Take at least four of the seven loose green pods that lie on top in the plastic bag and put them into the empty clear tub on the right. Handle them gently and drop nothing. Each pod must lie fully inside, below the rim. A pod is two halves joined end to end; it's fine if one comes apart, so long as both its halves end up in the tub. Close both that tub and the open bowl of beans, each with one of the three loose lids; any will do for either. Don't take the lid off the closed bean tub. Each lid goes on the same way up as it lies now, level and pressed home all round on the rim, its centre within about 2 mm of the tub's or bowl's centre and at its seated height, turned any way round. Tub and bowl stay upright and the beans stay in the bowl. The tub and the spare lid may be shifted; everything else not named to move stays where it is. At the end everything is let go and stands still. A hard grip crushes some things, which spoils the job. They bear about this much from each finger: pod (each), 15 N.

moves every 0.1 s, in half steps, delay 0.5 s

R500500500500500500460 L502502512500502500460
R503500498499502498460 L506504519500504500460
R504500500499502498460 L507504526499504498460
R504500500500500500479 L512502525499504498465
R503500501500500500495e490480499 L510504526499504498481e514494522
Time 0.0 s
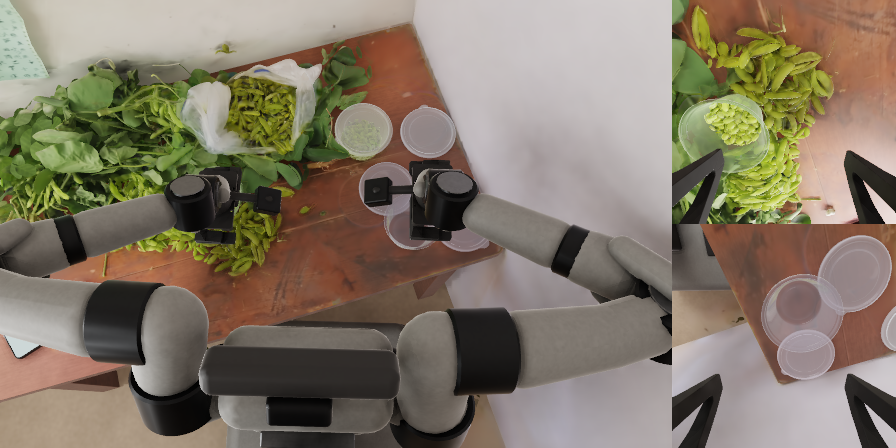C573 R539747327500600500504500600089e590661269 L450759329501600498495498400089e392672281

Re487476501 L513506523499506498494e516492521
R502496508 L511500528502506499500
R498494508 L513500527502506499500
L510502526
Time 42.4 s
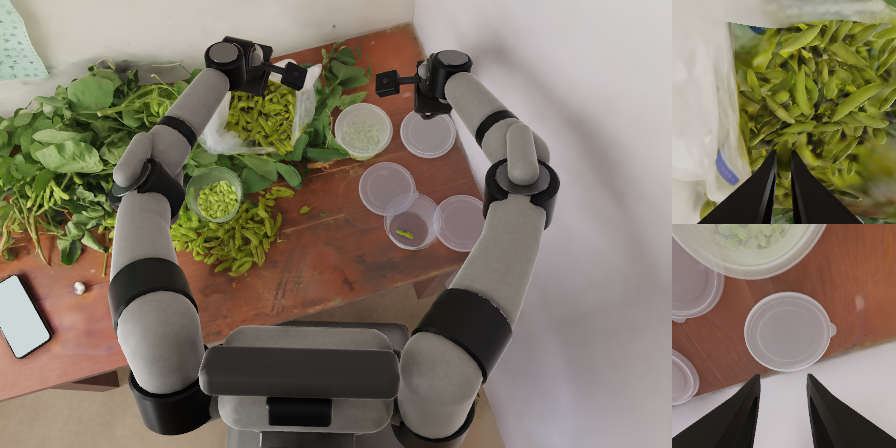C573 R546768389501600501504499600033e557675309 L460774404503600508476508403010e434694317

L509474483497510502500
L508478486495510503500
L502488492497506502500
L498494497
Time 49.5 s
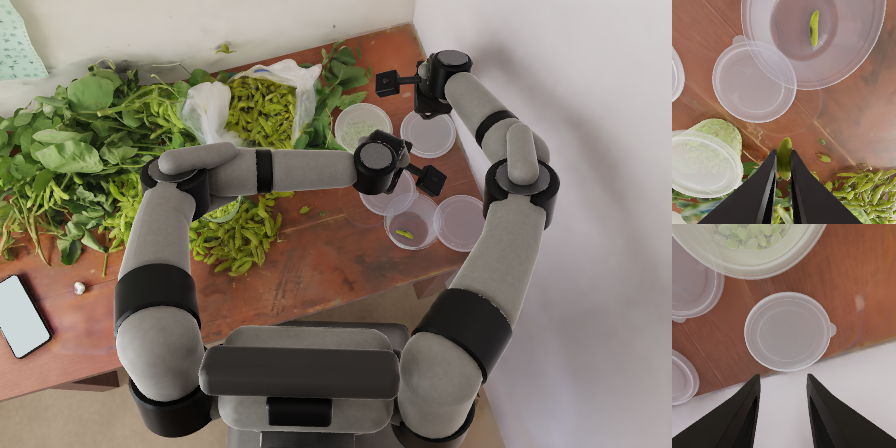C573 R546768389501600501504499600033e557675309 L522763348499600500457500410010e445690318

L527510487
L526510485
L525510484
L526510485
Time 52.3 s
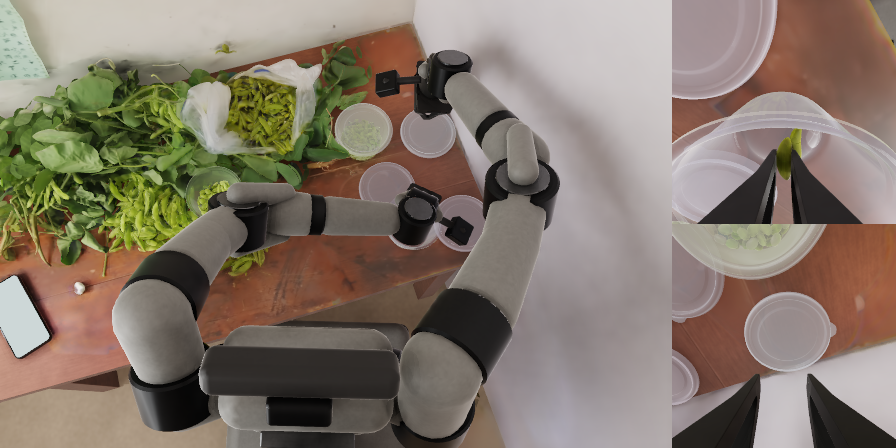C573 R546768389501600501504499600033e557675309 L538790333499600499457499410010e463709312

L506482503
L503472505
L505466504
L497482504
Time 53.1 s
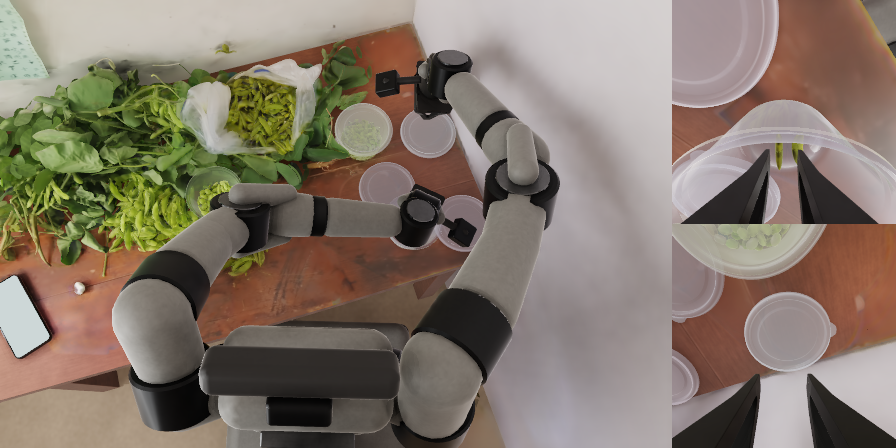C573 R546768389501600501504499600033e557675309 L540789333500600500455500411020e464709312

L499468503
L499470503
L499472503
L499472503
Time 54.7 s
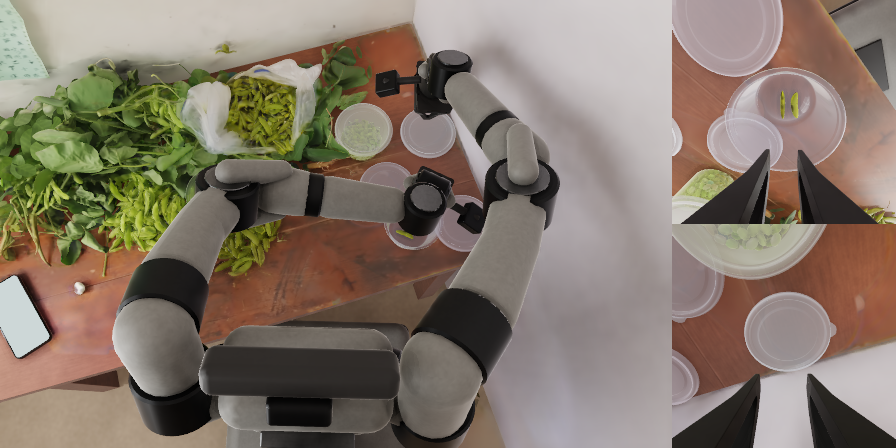C573 R546768389501600501504499600033e557675309 L540767333500600501455500411020e461696317

L484492516499494498500
L477490524500490500500
L476490523500490500500
L479490521501492497500
L479490521501492497500
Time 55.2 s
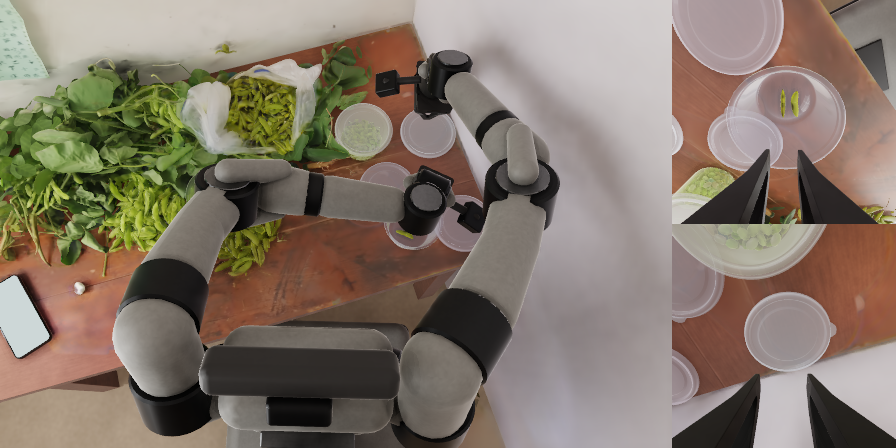C573 R546768389501600501504499600033e557675309 L539767333500600500456500410020e461695317

L478492522502490499500
L481492520502492499500
L483490519502492499500
L482490521501492497500
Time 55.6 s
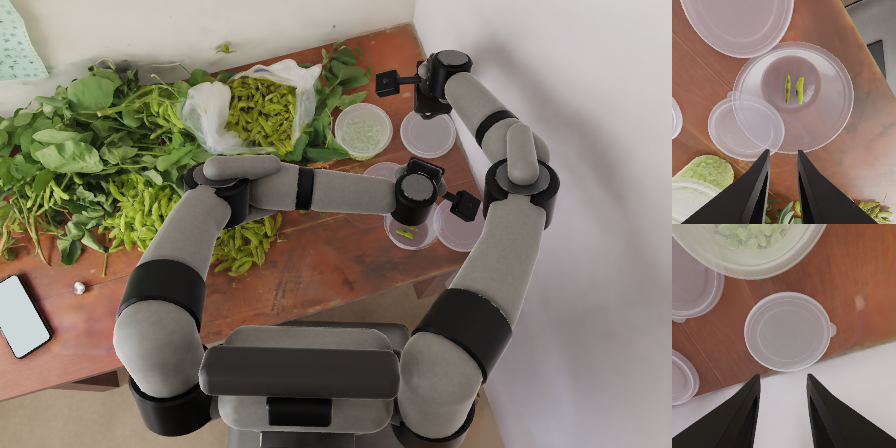C573 R546768389501600501504499600033e557675309 L536765337501600500461500408020e458695317

L479490523501490497500
L478492522502490499500
L478490522502490499500
L480488522502492499500
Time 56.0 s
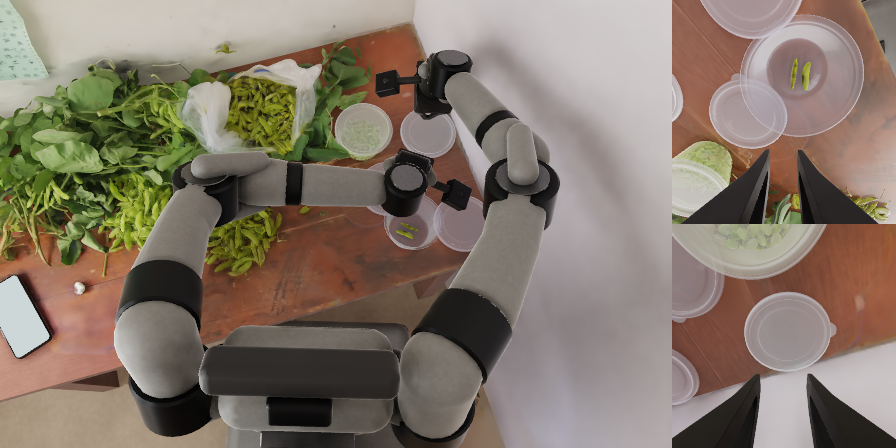C573 R546768389501600501504499600033e557675309 L532763341501600500466501406020e454694318

L479488523502492499500
L480492518502492499500
L483492519501492497500
L481492520501492497500
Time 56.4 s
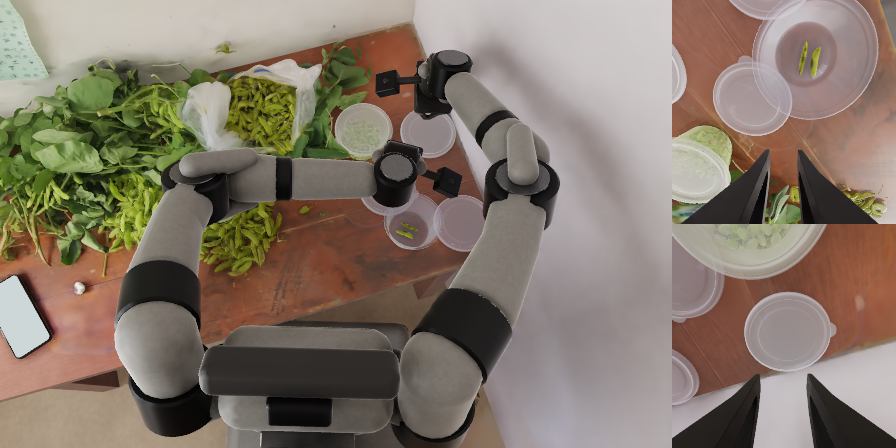C573 R546768389501600501504499600033e557675309 L527762344502600500471501404020e451693318

L479492523502490499500
L478494522500490500500
L478492522502490499500
L476492523502492499500
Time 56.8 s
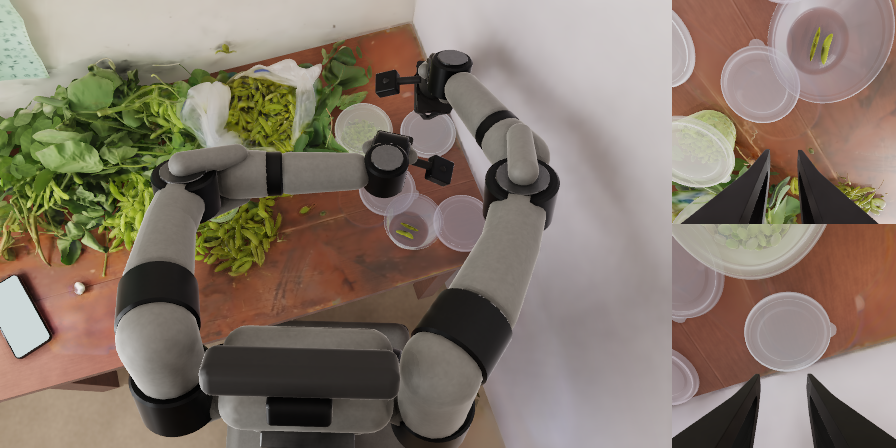C573 R546768389501600501504499600033e557675309 L524760348503600501476502403020e448692318

L476492523502492499500
L483492519501492497500
L483494519501492497500
L481496520502492499500
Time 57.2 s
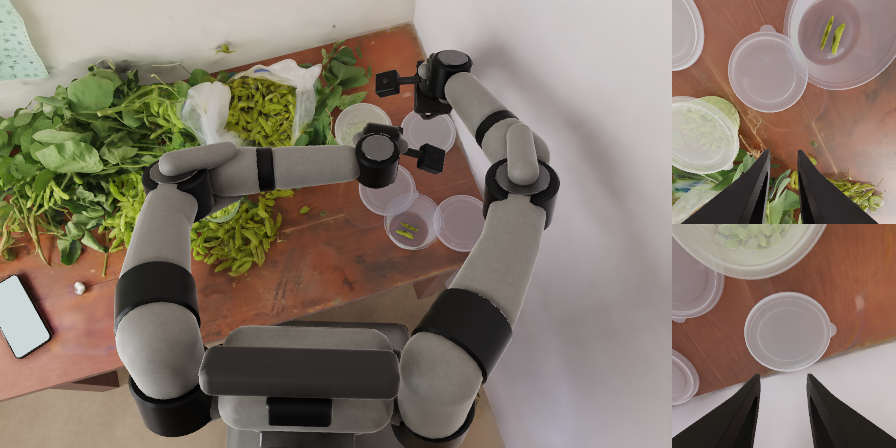C573 R546768389501600501504499600033e557675309 L520758352504600501482502402020e445692318

L476498523502490499500e488490500
L476498523502490499500
L477494529503490498500
L476494531504490500500
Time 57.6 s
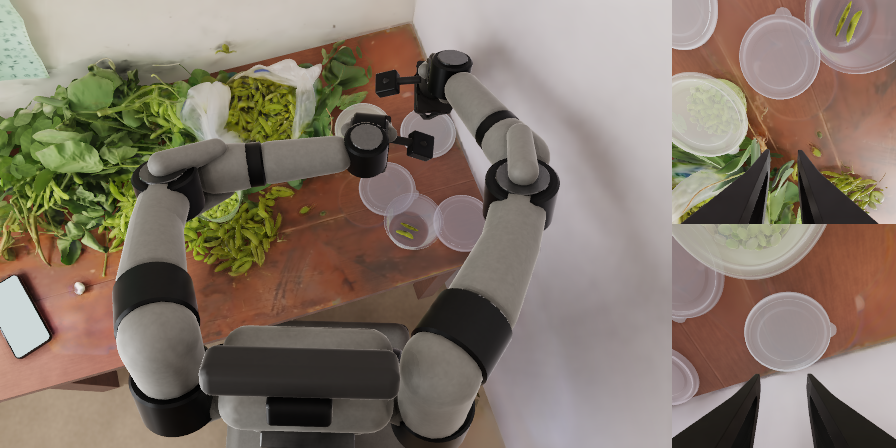C573 R546768389501600501504499600033e557675309 L516756356505600502487502401020e442691318

L475496530504490500500
L481498524504492500500
L480498525503492498500
L477502524503492498500
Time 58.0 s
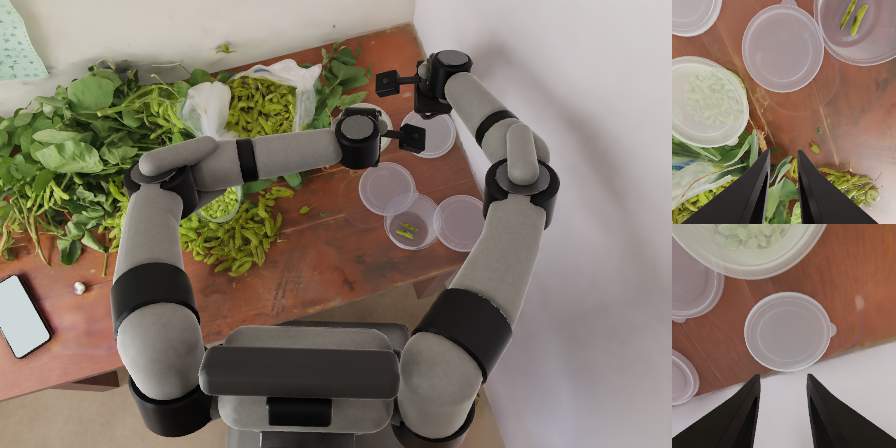C573 R546768389501600501504499600033e557675309 L512756358506600500493501400020e440690318

L474500528503490498500
L473504526503490501500
L476504527503490501500
L476502527503490498500
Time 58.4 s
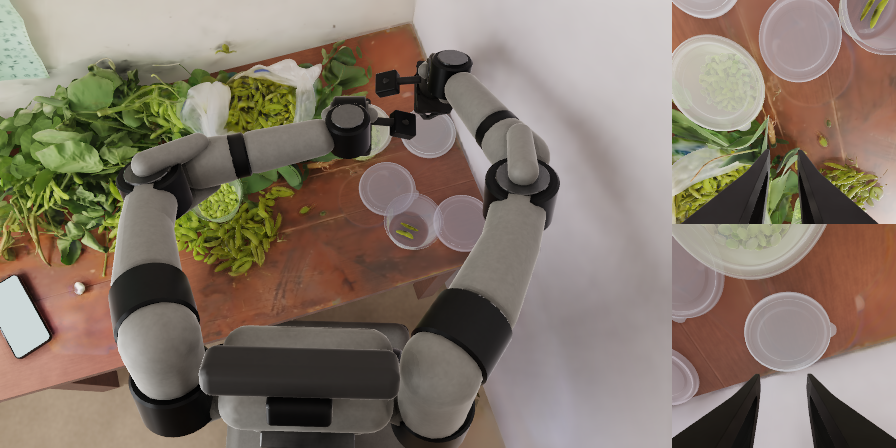C573 R546768389501600501504499600033e557675309 L508755362507600502498502400020e438690318

L476500527503490498500
L478502522503492498500
L480504522502492499500
L479504523503492501500
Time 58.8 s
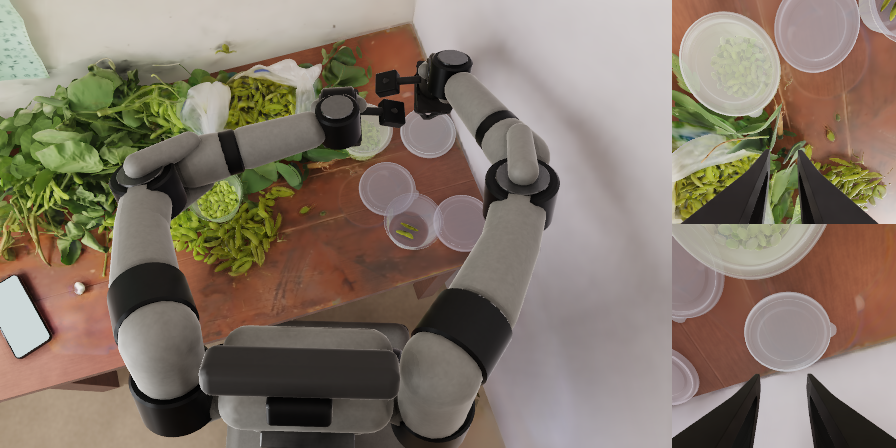C573 R546768389501600501504499600033e557675309 L504754367507600503504503400020e436690317

L477502524504490500500
L480502525503492498500
L476502527503490498500
L473504526503490501500
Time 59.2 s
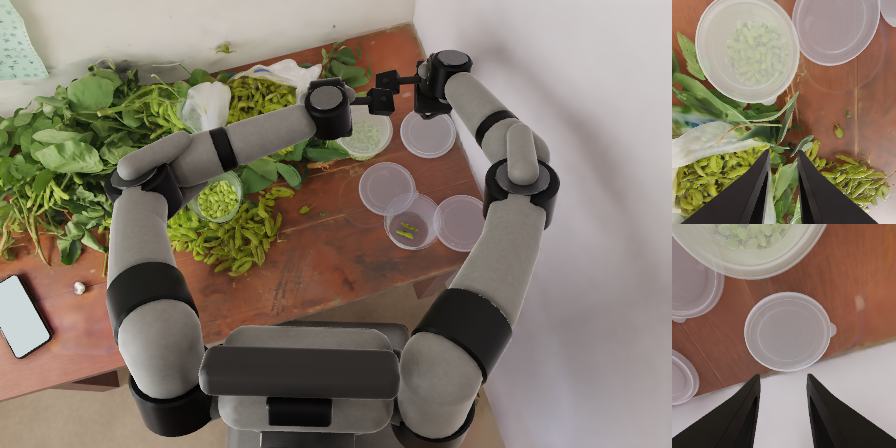C573 R546768389501600501504499600033e557675309 L500754371508600504510503401020e434690317

L475504525504490500500e496492500
L479502523504492500500
L479502523503494501500
L479500528504494500500
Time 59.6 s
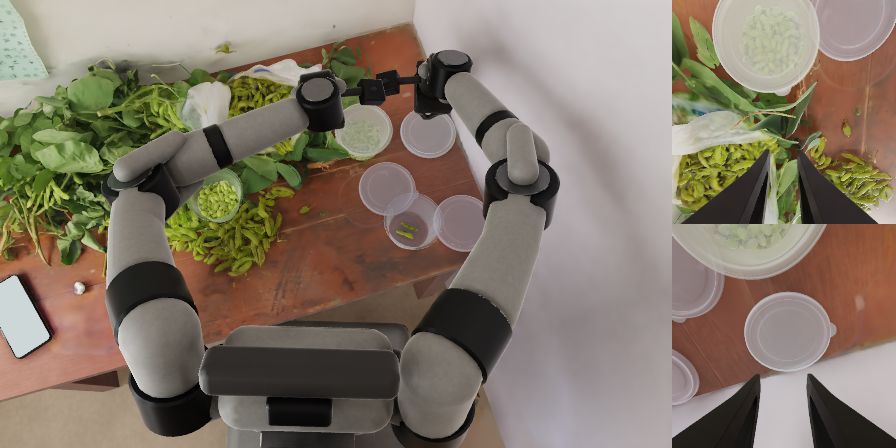C573 R546768389501600501504499600033e557675309 L496754374508599505516504401020e433691317

L477502529504492500500
L477504529504492500500
L474506528504492500500
L476508527504492500500
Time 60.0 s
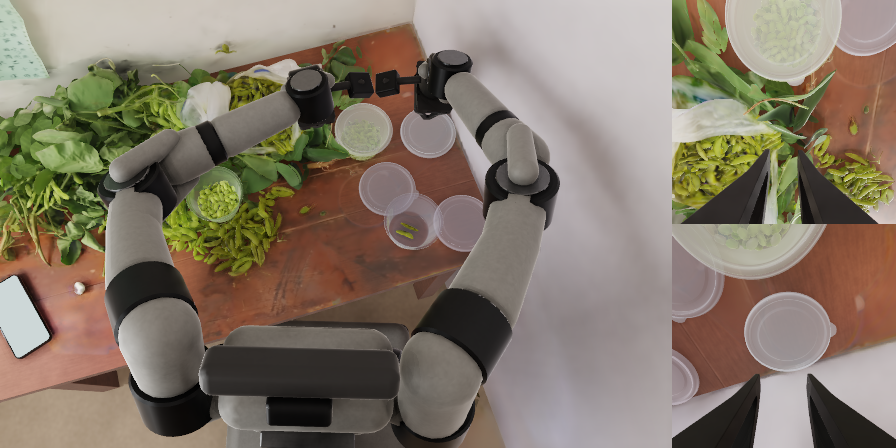C573 R546768389501600501504499600033e557675309 L491756377509599505523503403020e432691316

L474508528504490500500
L479506523504492500500
L482506521504494500500
L480510525504494500500
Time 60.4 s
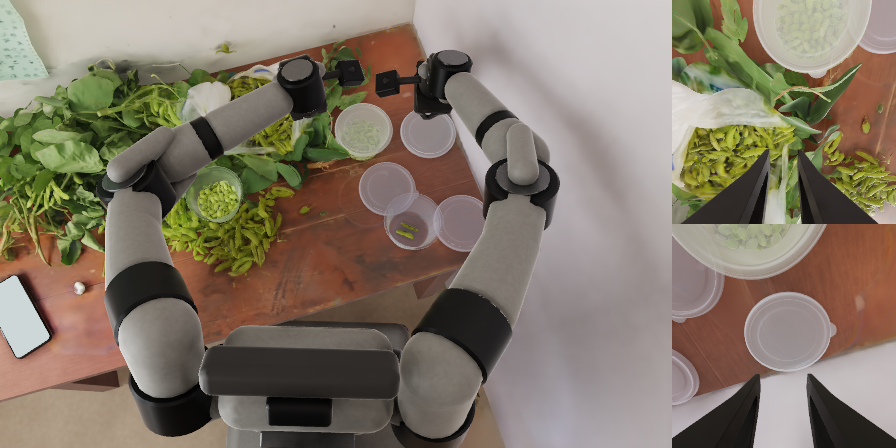C573 R546768389501600501504499600033e557675309 L487755382509599507528504404020e432690317

L474512528505492502500
L477512524505492502500
L480510525504492500500
L480510525504492500500
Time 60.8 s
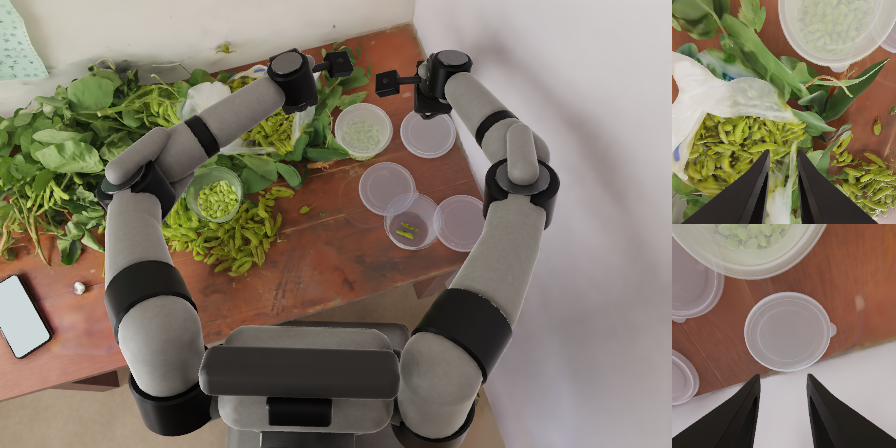C573 R546768389501600501504499600033e557675309 L483756386510599508534504406020e431691316

L480512525504492500500
L487510521503494501500
L485512522503494501500
L488510523504494500500
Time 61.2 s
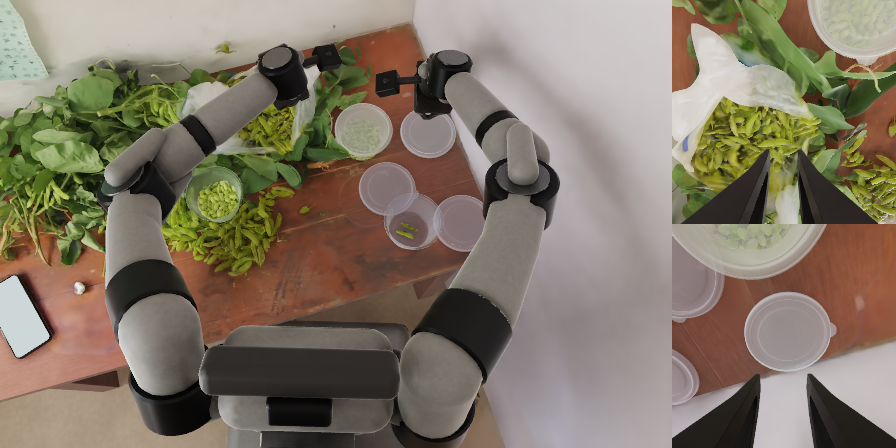C573 R546768389501600501504499600033e557675309 L478758390509599510539505408020e431693316

L483512523504494500500
L480516522503494501500
L482514521504494503500
L487510521505494502500
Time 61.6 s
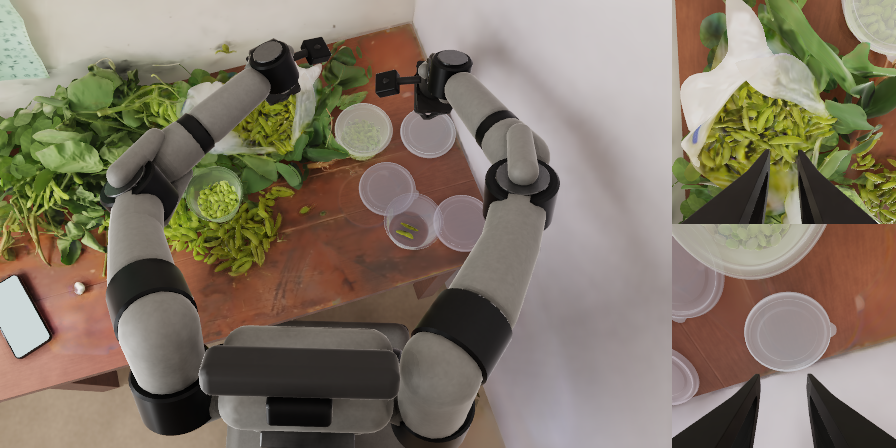C573 R546768389500600501504499600033e557675309 L474760393509599510545505411020e432694317

L492510518504496500500
L489510517504496500500
L488510516503496501500
L493512513
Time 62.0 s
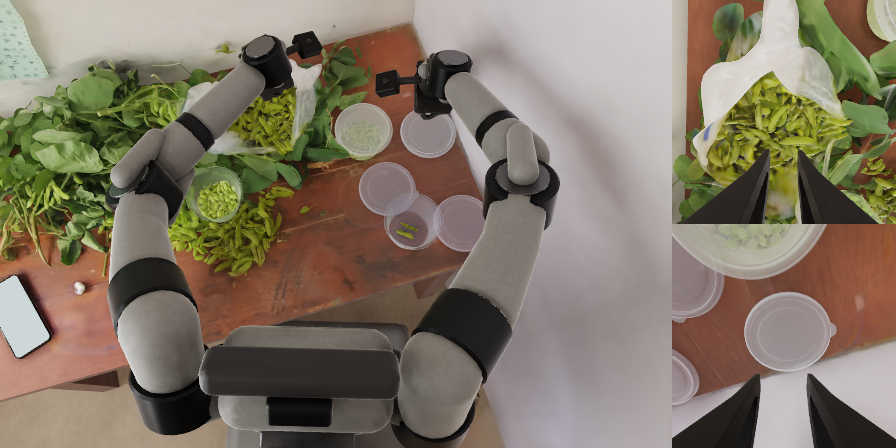C573 R546768389500600501504499600033e557675309 L470762397509599511549506413020e433695317

L500514509
L504514507
L500514509
L499512510
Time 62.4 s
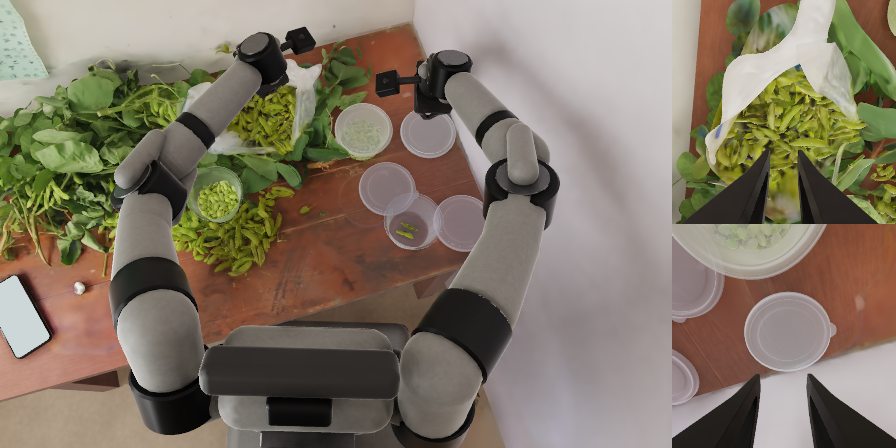C573 R546768389500600501504499600033e557675309 L468764400509599513552506415020e434696317

L500512509
L501512506504500503500
L501512506
L499510507
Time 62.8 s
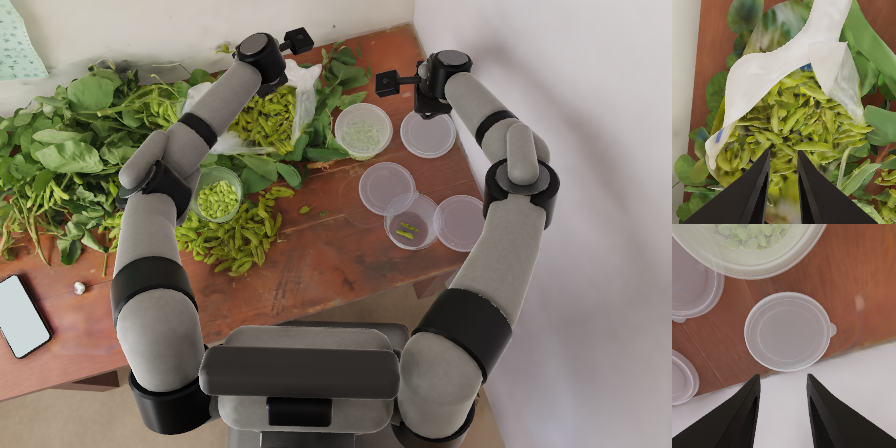C573 R546768389500600501504499600033e557675309 L467766401509599513553506415020e436697318

L499510507
L500510509503500501500
L499512507
L501512506
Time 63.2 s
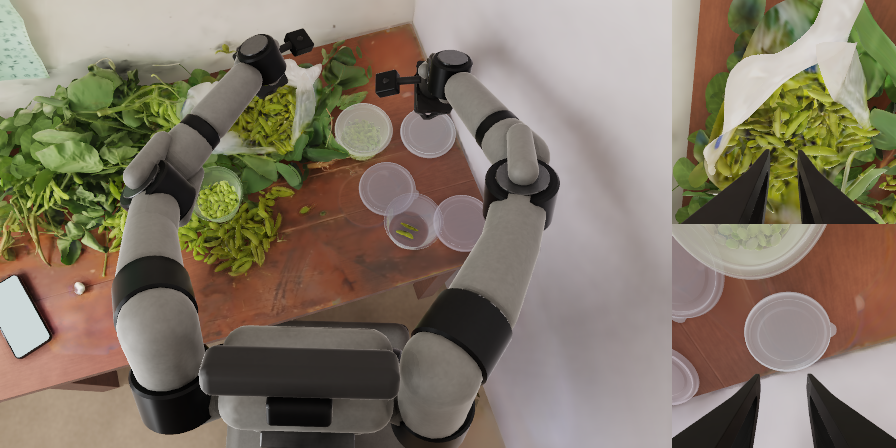C573 R546768389500600501504499600033e557675309 L467768401509599513553506416020e437697318

L501512506
L501508506
L501504506
L499502507
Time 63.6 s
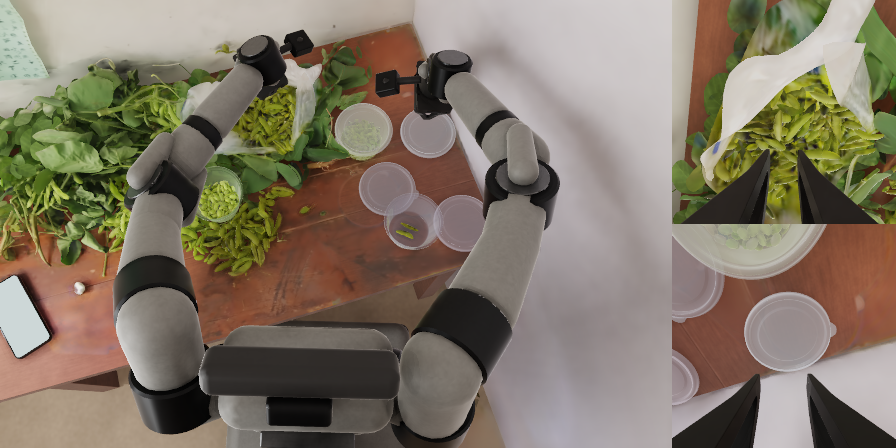C573 R546768389500600501504499600033e557675309 L467769402509599513554506416020e438698318

L498502505
L498500505
L498500505
hold
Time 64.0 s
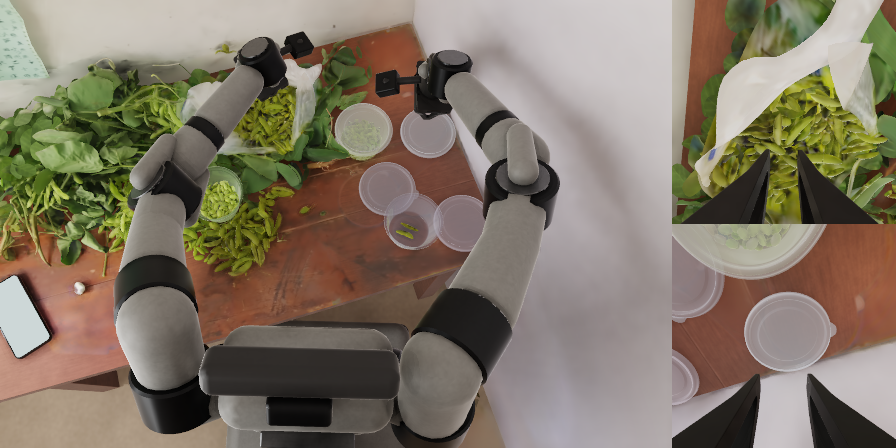C573 R546768389500600501504499600033e557675309 L467771402509599513554506416020e439699318

hold
hold
hold
L502512503
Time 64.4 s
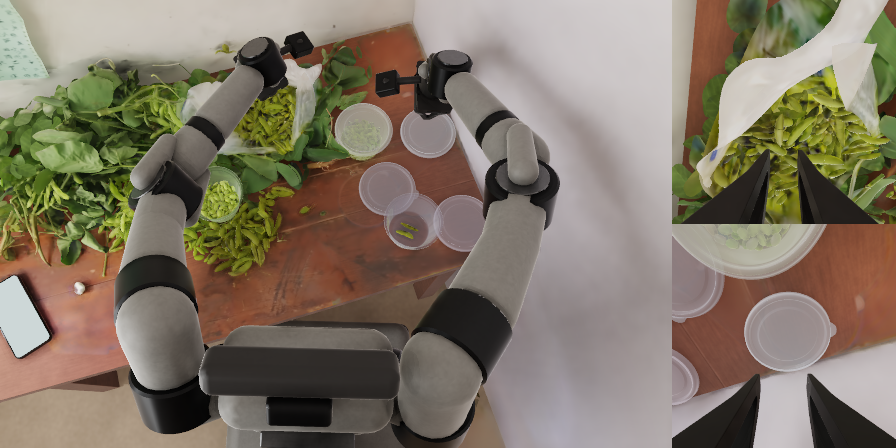C573 R546768389500600501504499600033e557675309 L467771402508599513554507416020e439699318

L501524506502498499500
L502532503
L503534501
L504532503
L505520502
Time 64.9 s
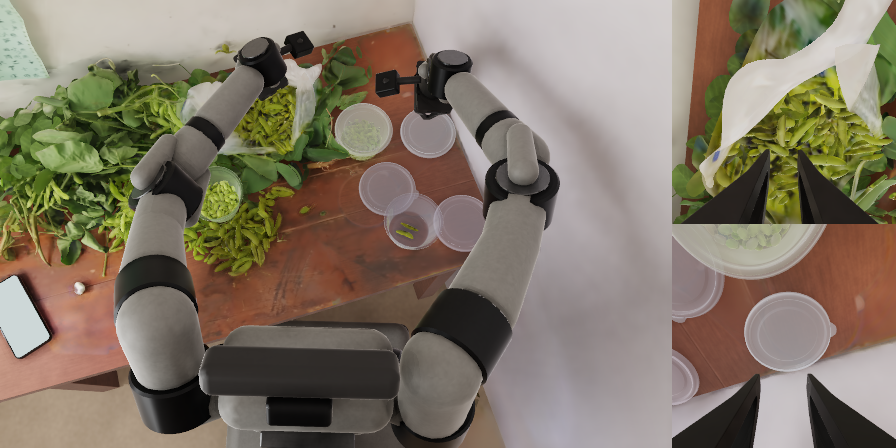C573 R546768389500600501504499600033e557675309 L467771403508599514553508416020e440699318

L504514500
L504512503
L501512502
L503512498
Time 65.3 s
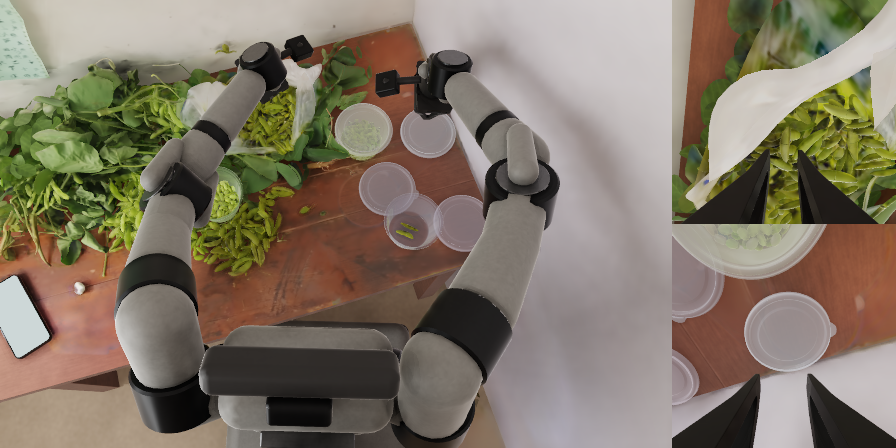C573 R546768389500600501504499600033e557675309 L467777404508599515554508416020e443701318

L502506499500500500489
L500502500500500500489
L497500499500500500493
hold
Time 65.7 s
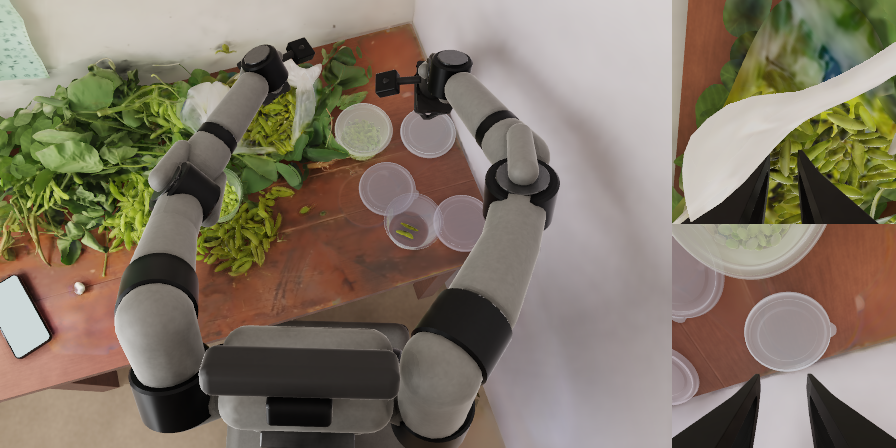C573 R546768389500600501504499600033e557675309 L468780405508599515554508416020e445701319

L496502497
L496502497
L496492497
L498484497
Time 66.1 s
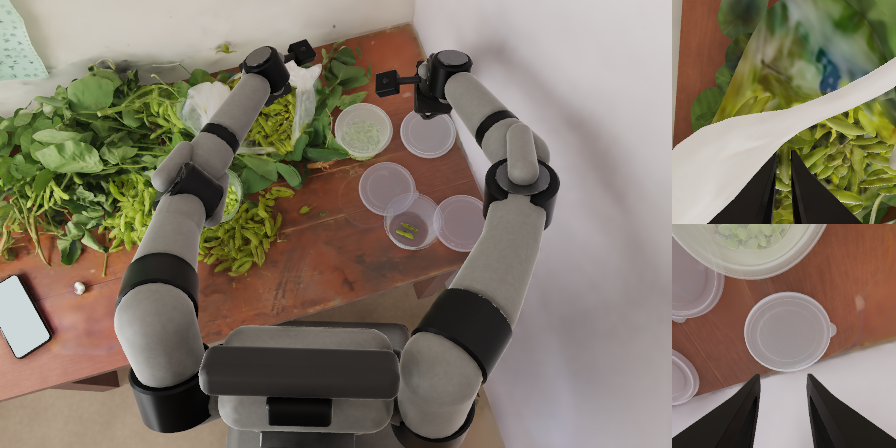C573 R546768389500600501504499600033e557675309 L468781405509598515554508416010e446702319

L499476494498502501500
L500474491
L501468490497504502500
L500466491
L501468490497504499500
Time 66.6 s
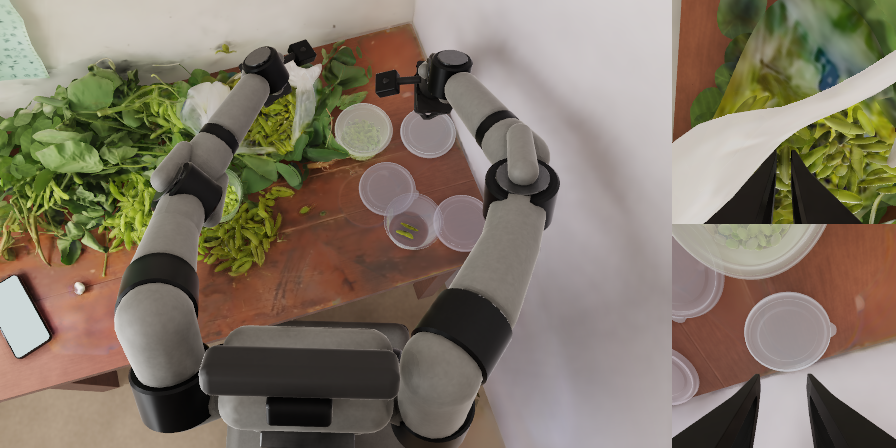C573 R546768389500600501504499600033e557675309 L468781404509598515554508416010e446702319

L501478493
L501484490495504503500
L509482483493508504500
L515474482495512503500
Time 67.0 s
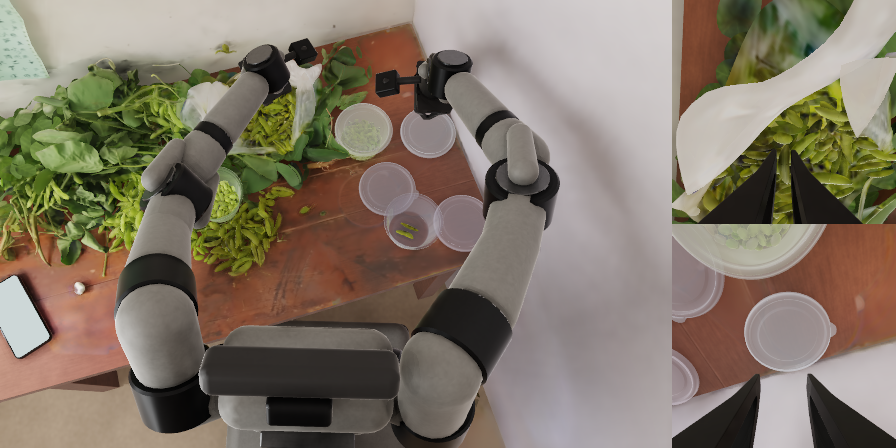C573 R546768389500600501504499600033e557675309 L468776403508599514552508415010e442701318

L518472483494512501500
L511474483495510503500
L507482487497508502500
L505490493
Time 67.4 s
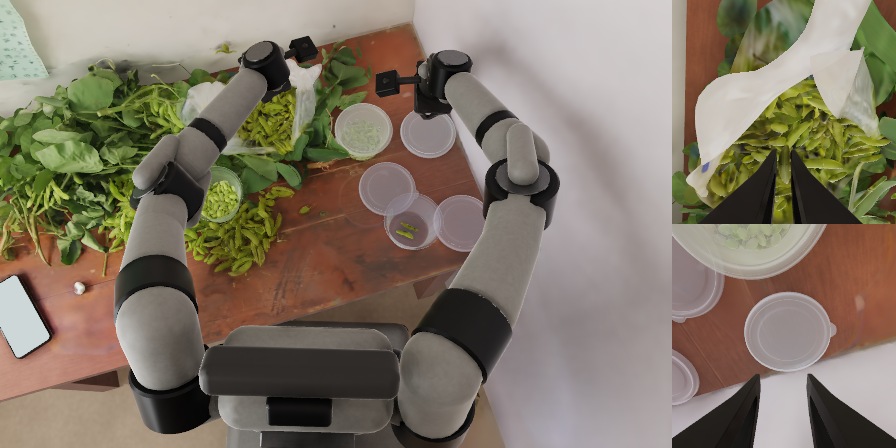C573 R546768389500600501504499600033e557675309 L469772401507599512549507413010e439698318

L498496497
L500498496
L502498495
L503500496
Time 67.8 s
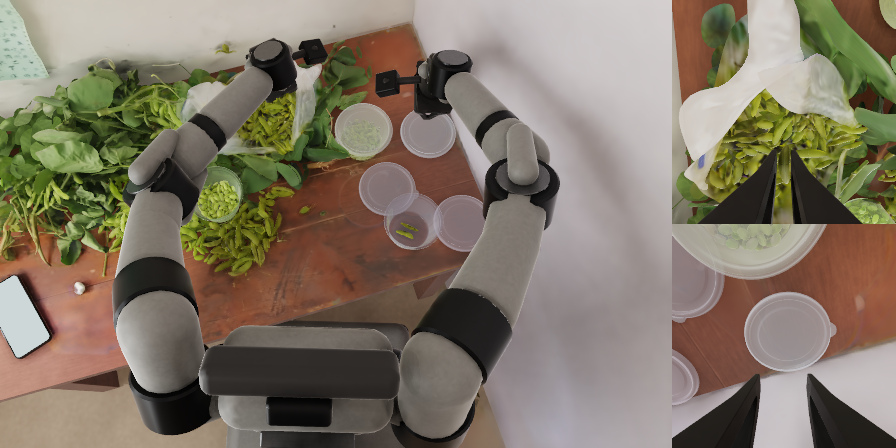C573 R546768389500600501504499600033e557675309 L472768399506599509541506409010e438696318

L503498496
hold
hold
hold
hold
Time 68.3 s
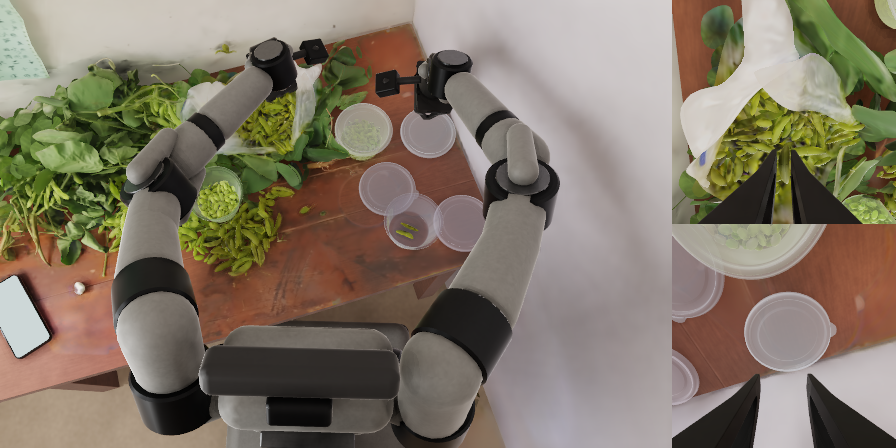C573 R546768389500600501504499600033e557675309 L472767398506599509540506409010e438695318

L507496492498502501500
L514490483498506501500
L516484480500508500500
L513482482500506500500
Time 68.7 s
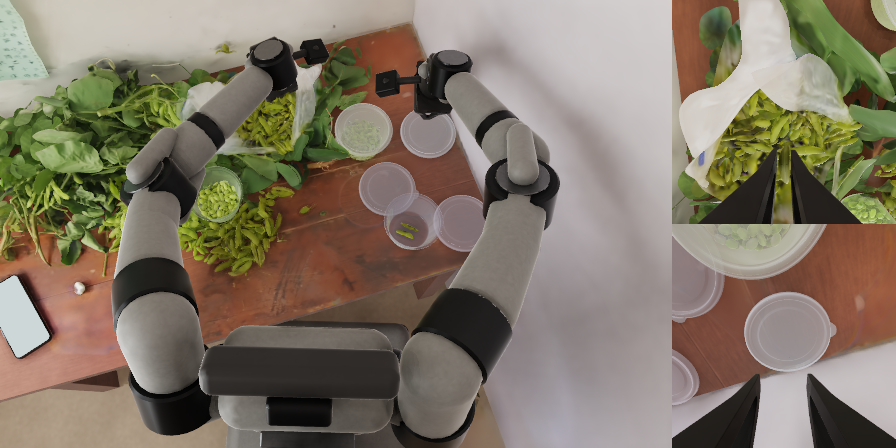C573 R546768389500600501504499600033e557675309 L472767398506599508540505409010e438695318

L508484482498506501500
L510486481498506501500
L512484480501506502500
L509486483501504502500
L510488485500506500500
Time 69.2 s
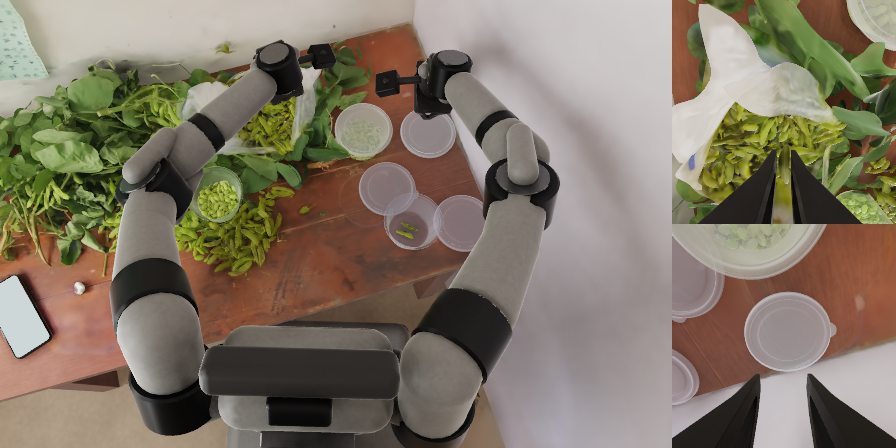C573 R546768389500600501504499600033e557675309 L476765395507600507536504407010e436694318

L509488483500506500500
L513486479500506500500
L513486479499506503500
L514486481499508503500
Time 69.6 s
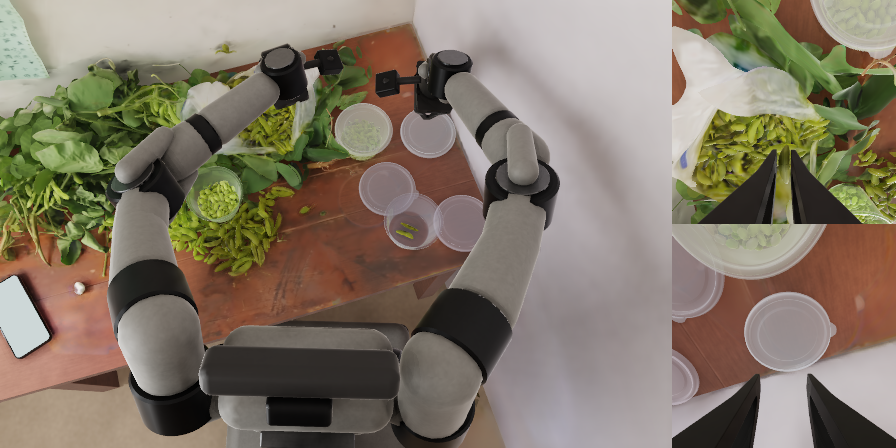C573 R546768389500600501504499600033e557675309 L479762390506600506531504405010e434692317

L514486481500508500500
L513486482500506500500
L507490484500504500500
L512492484498506501500
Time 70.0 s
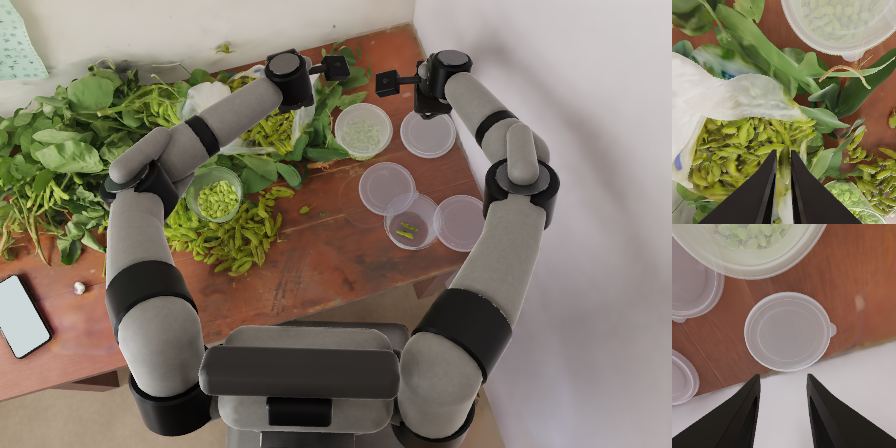C573 R546768389500600501504499600033e557675309 L482760387507600506527504404010e432691317

L514492481499506503500
L520492478501508502500
L522490478500508500500
L517492481500508500500
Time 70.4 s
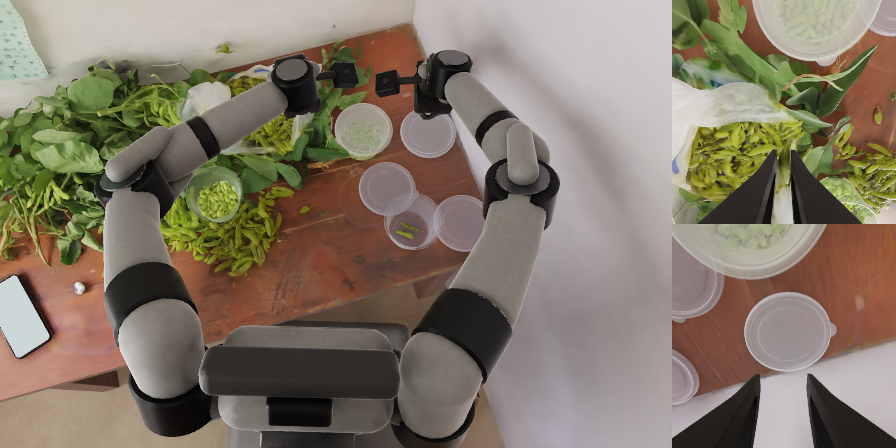C573 R546768389500600501504499600033e557675309 L485757383507600505521504402010e431689316

L515494482500508500500
L521494479500508500500
L515494482499506503500
L517496481499506503500
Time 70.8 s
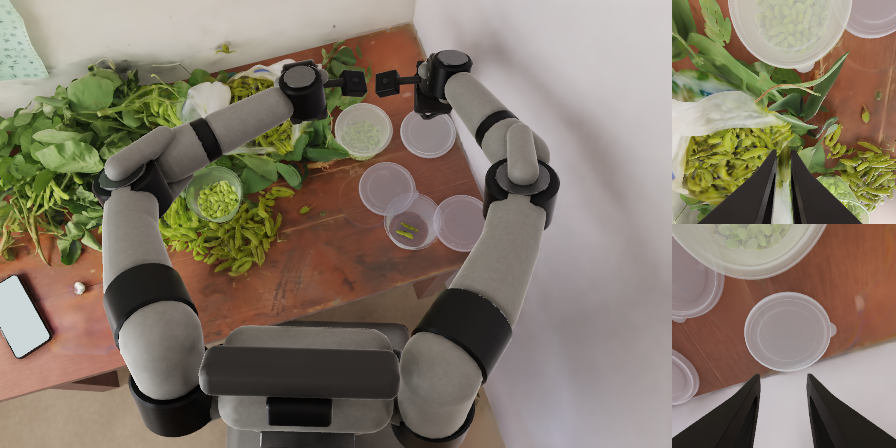C573 R546768389500600501504499600033e557675309 L489756379506600504516503401010e431688316

L520496482500508500500
L528496480500510500500
L525498479500508500500
L527496478500508500500
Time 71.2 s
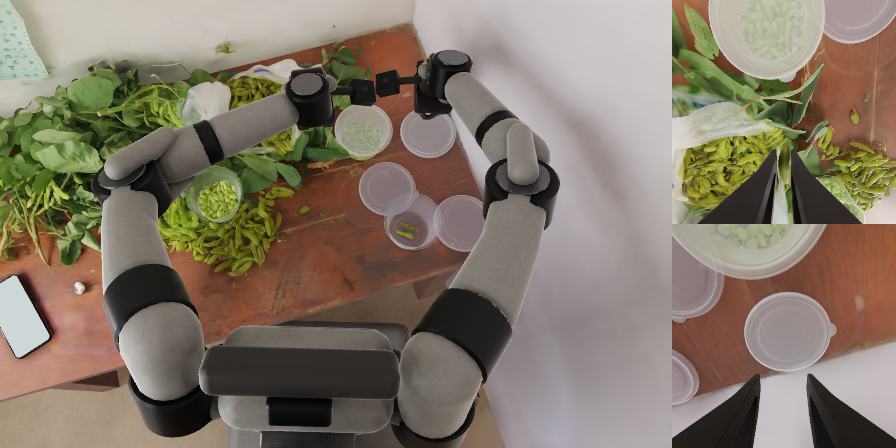C573 R546768389500600501504499600033e557675309 L492755375506600504510503401010e431687316

L525496479500508500500
L526498481500510500500
L523498483500508500500
L523498483500508500500
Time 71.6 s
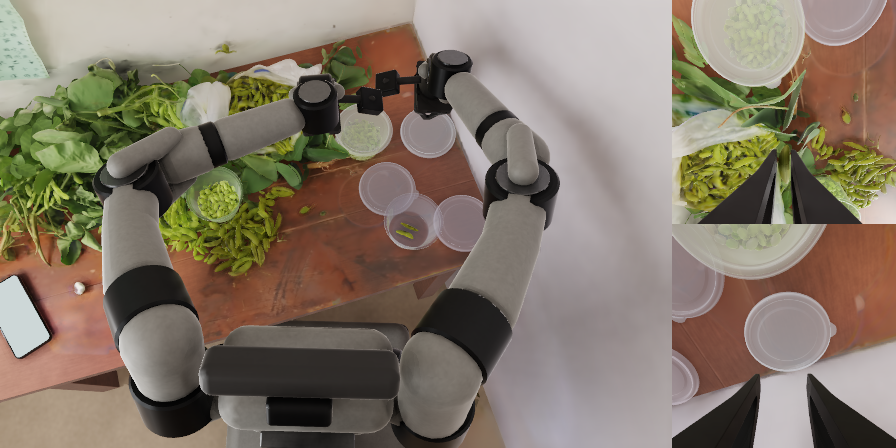C573 R546768389500600501504499600033e557675309 L495755371505600503505503400010e432687316

L524498482500508500500
L527498478500510500500
L527498478500510500500
L526498481501510502500
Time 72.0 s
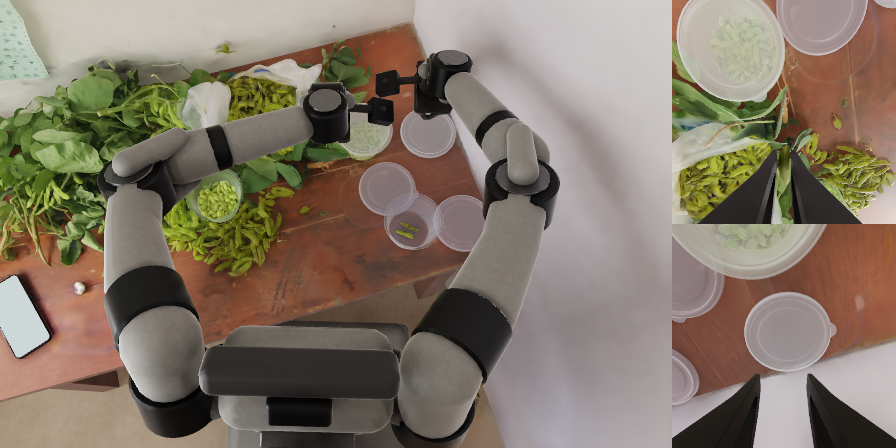C573 R546768389500600501504499600033e557675309 L500755367505600502500502400010e433686317

L526498481501510502500
L528498480500510500500
L522498486502508499500
L522502486502508499500
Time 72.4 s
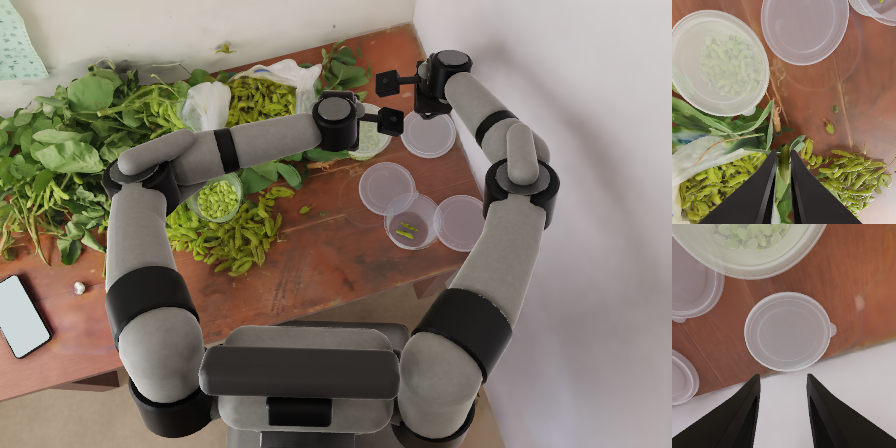C573 R546768389500600501504499600033e557675309 L504755363505600501494502400010e435686317

L524504485503508501500
L528504484503508501500
L530504484503510501500
L527504487503508501500
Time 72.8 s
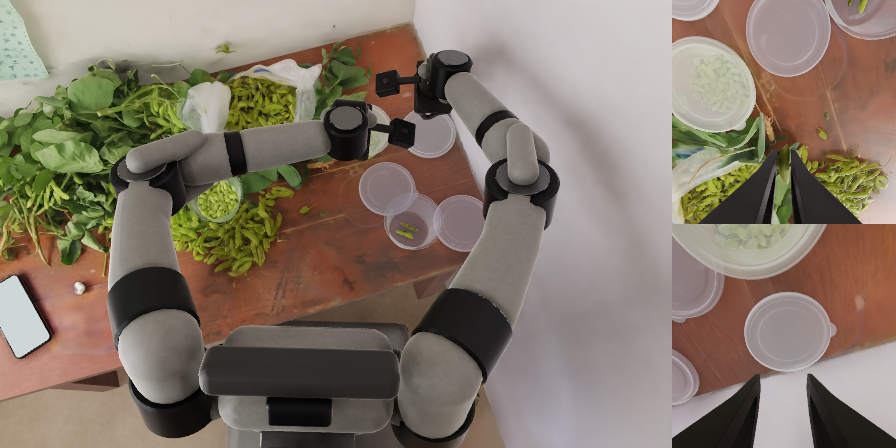C573 R546768389500600501504499600033e557675309 L508755359504600501488501401010e437686317

L526504485502508499500
L529504486502510499500
L522504490503508501500e517494502
L524508489503508501500
